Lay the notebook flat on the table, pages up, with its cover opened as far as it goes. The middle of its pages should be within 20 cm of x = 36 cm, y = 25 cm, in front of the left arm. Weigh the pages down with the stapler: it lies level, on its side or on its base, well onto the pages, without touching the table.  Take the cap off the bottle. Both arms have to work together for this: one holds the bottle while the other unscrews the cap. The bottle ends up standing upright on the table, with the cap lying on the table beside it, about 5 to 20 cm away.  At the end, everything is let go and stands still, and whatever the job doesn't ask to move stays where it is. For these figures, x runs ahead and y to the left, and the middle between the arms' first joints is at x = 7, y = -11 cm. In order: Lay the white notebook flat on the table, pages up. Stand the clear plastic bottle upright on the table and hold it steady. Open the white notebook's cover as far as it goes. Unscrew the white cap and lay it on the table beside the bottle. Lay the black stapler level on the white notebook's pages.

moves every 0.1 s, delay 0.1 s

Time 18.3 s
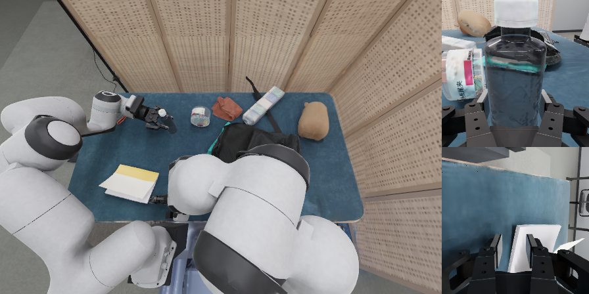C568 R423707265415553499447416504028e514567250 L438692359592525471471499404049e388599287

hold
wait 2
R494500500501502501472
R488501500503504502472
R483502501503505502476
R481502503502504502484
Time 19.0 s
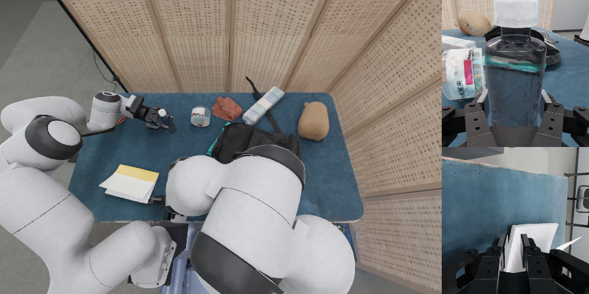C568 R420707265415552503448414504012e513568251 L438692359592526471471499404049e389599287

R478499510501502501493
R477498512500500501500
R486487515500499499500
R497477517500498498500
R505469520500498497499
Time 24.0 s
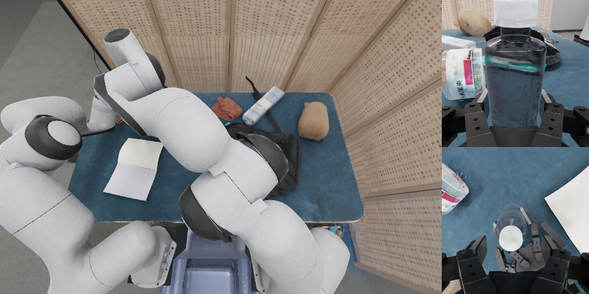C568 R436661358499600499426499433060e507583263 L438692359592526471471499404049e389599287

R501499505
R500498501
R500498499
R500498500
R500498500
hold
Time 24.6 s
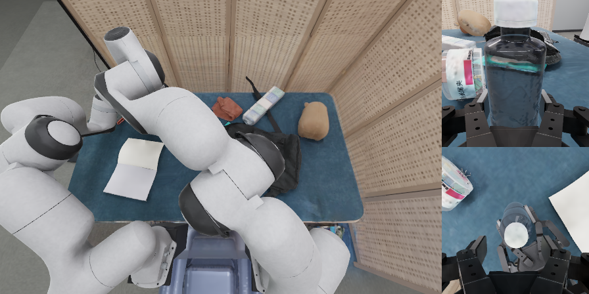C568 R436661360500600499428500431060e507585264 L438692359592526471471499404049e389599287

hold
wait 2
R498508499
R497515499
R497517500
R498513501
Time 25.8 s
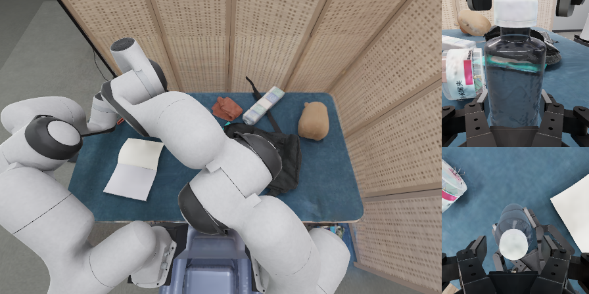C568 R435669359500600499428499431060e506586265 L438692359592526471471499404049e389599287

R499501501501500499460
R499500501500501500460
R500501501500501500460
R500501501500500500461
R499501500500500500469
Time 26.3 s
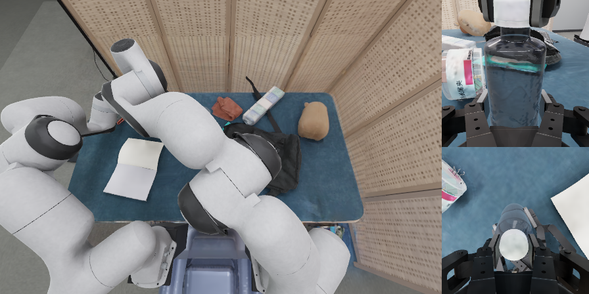C568 R435669360500600499427499431030e506587265 L438692359592526471471499404049e389599287

R499501500500500500471
R500501500500500500471
R500501500500500500471
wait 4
R500500500500476500490
R500500500500452500490
R500500500500447501490
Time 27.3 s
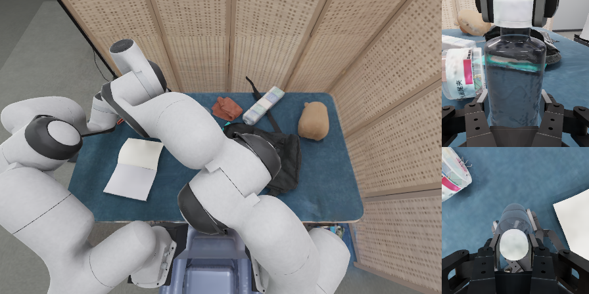C568 R435669360501600500448500415029e506587265 L438692359592526471471499404049e389599287

R500499500500447501490
R500499500500447500490
R500499499500446500490
R500500500499446500490
R500500500499446500490
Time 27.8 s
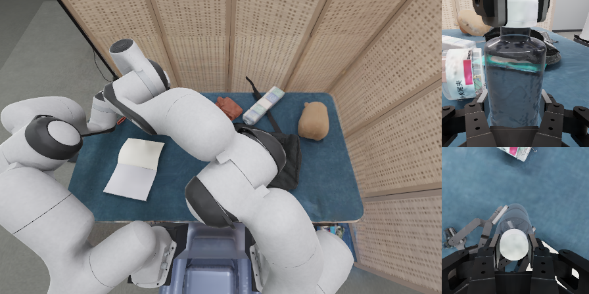C568 R435669360501600500546500411029e510586268 L438692359592526471471499404049e389599287

R501501500500446500490
R500502499500446500490
R501501499499470500490
R501498499499494500490
hold
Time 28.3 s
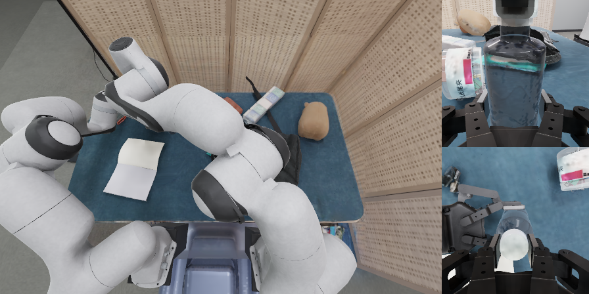C568 R435668360500600500595500469029e512586270 L438692359592526471470499404049e389599287

hold
hold
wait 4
R501491500
R501482500
R505483486 L499503500
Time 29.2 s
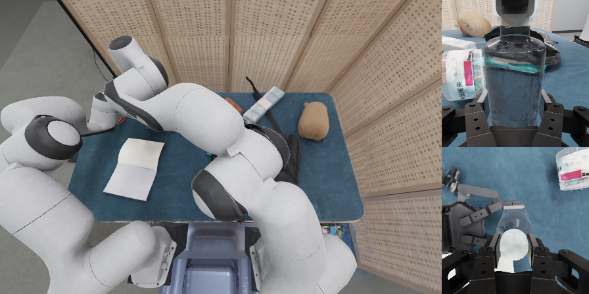C568 R435666361501600500595499469029e513585269 L438691359592525471471499404049e389599287

R509489471 L499506500
R512495464 L500507498501500500536
R511495467 L500507499501500500536
R511494469 L500506498500500500536
R511495468 L500504499500500501528
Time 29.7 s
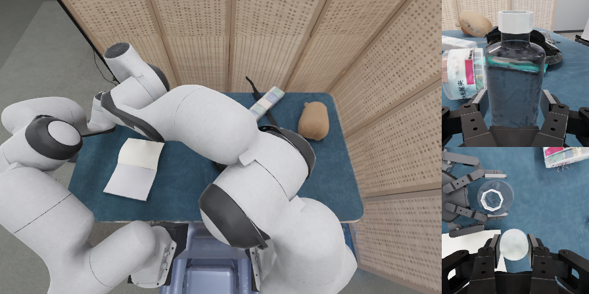C568 R439663346501600499595499470029e518573261 L438692360593525472471499404061e388599287

R511499468 L499503499500500501520
R511502469 L499503499500500501511
R510510473 L486500502
R509516476 L473497505
R507524484 L464493508
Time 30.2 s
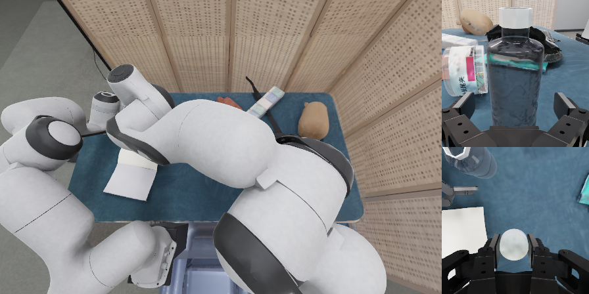C568 R443666329501600499595498470029e523563252 L435692361593526473472499404085e388600287

R505527489 L466494508
R502529496 L471493509500499500500
R500530500 L472489509500497500500
R499531503 L472483507500493500500
R500530504 L474480506500490500500
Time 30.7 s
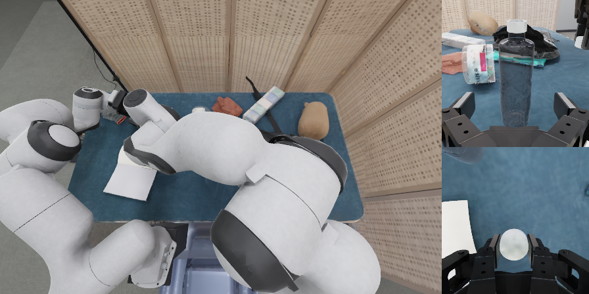C568 R444683324501600499595499470029e522565253 L418687366594526476476499403085e383604285

R500530503 L476478504500488500500
R500530503 L478478503499488500500
R500530503 L477480499499488500500
R500530504 L476482496500488500500
R500524503 L476483490500488500500
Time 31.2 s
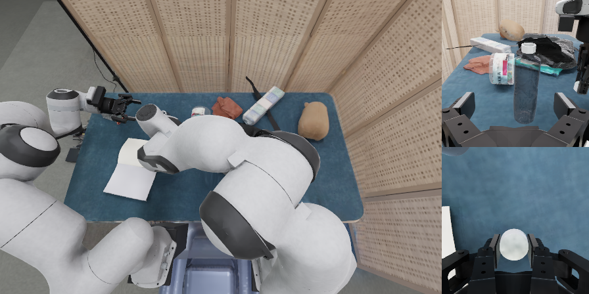C568 R445701324501600499595499469029e518572260 L404675368597525497497499400085e379594277

R499518504 L477483487500488500500
R499514504 L478485484500488501500
R499515504 L478486483500489501500
R500508504501500500523 L478487481501489500500
R499499504501500500523 L477488482501489500500
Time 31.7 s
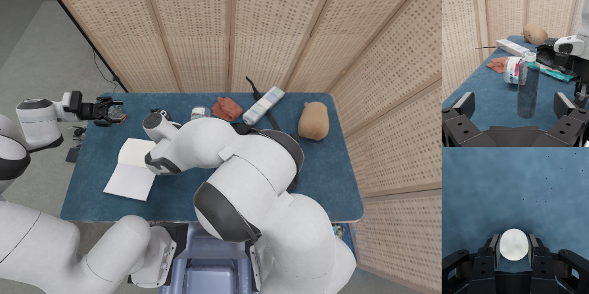C568 R445712324501600499595499469029e515577263 L391666361595525518519499402085e379581266

R499482504501500500523 L479489483500490500500
R500468503501500500516 L482488485500492500500
R501464502501500500508 L488492490500494500500
R502466500500500500533 L487493488500493501500
R501469501500500501533 L484491487500492501500
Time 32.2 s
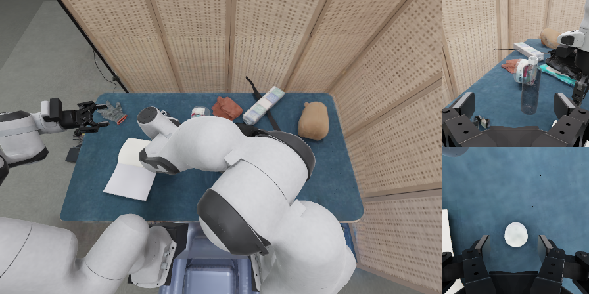C568 R444701325501600500595499469054e517572260 L380660354591525533534499406085e380573257

R501469502500500501530 L485490487500493500500
R501466501500500500522 L485491487500493500500
R501466500500500500514 L484492488500492500500
R500469501500500500506 L485491488500493501500
R502469501 L487491488500494500500
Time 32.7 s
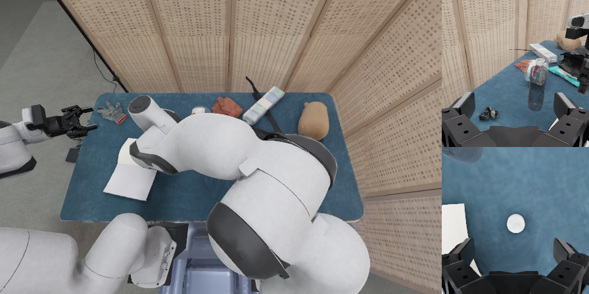C568 R444686325500600500595500469085e521566255 L371655348586525545547499412085e383567251

R501473501 L489493491500494500500
R500473502 L488493490500494500500
R501477501 L490494491500495500500
R501489501 L493495494500496500500
R501496501 L493497494500497500500
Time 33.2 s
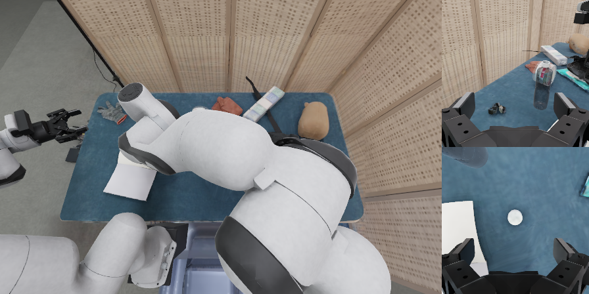C568 R444675325501600500595499469085e524563251 L365651343581525554556499417085e386563246

R500498501 L493496494500497501500
R500497501 L494496495500497500500
R500497501 L496497496500497500500
R500498501 L495498496
L495498495500498500500
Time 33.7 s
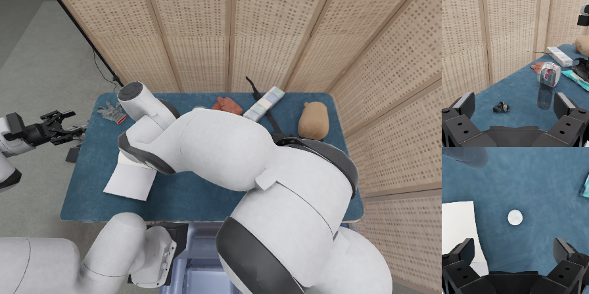C568 R444674325500600500595500469085e524562251 L361649341578525558560499420085e387562244

L496498495500498500500
L498498497
hold
hold
hold
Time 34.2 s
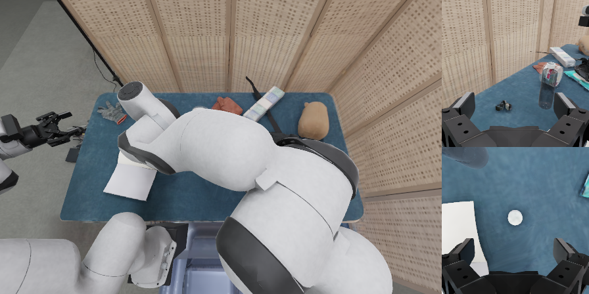C568 R444674325500600500595500469085e525562250 L360648340577525559561499421085e387561243

hold
R510500504500501500500e504498499
R537498516501507499500e513492496
R576496529502514498500e525485490
R610494534502519497500e535480482
R629495525502523498500e539478474
R638496511502526499500e540479467
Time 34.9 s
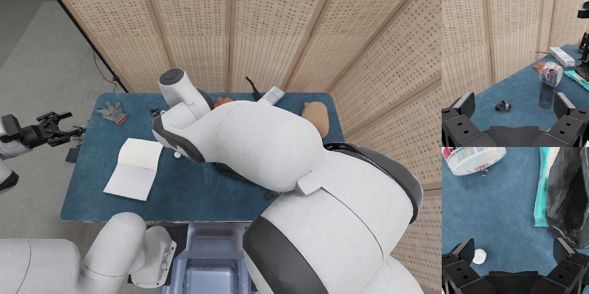C568 R481672336504600500585496447085e535556245 L360648340577525559561499421085e387561243

R638498492502527500500e539481460
R628501475501527501500e534485456
R607503464501525503500e526489456
R581505461501521504500e520493461
R556505466501516504500e514496469
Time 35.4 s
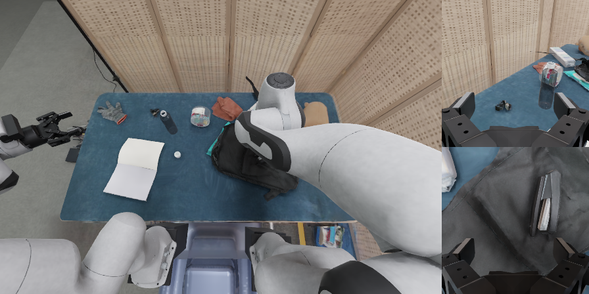C568 R548672326503600499549498413085e552548226 L360648340577525559561499421085e387561243

R529504478500509502500e507498481
R508502493e502500494
hold
hold
hold
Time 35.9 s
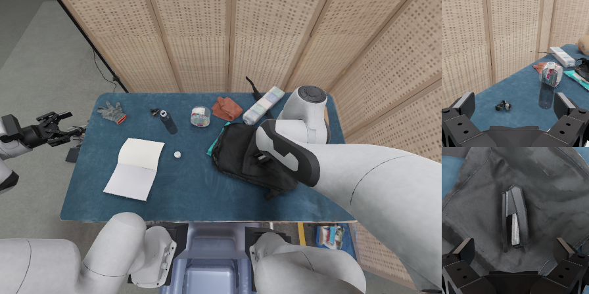C568 R559673318500600499538499408085e555547218 L360648340577525559561499421085e387561243

hold
R500515500
R499528500
R499538499
R498535500
R499531500502501500500
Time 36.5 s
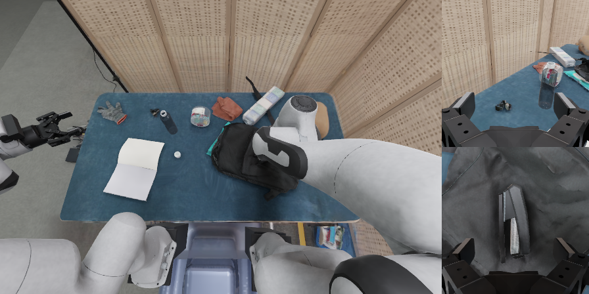C568 R559685318501600499538499408085e554549227 L360648340577525559561499421085e387561243

R499531500
R499528500
R499524501
R500521502
R500522501
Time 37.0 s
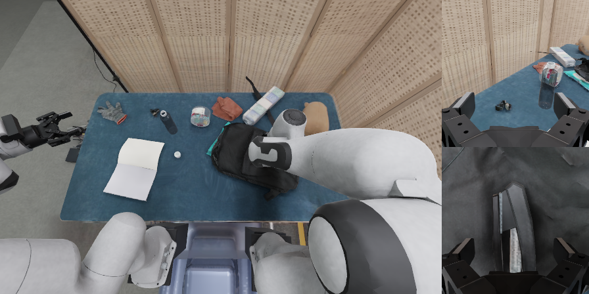C568 R559699317501600500537500407085e553552239 L360648340577525559561499421085e387561243

R499514501500500501460
R499504501500500501460
R500497501500500500460
R501498499500500500460
R500499499500500500460
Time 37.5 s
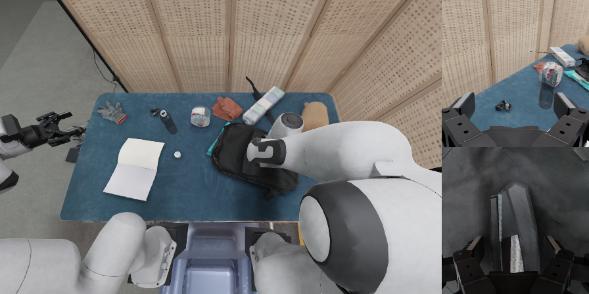C568 R558704318501600500537500407060e552554245 L360648340577525559561499421085e387561243

R500499499500500500460
R500499500500500500460
R500500500500500500460
R500500500500500500460
R500500500500500500460
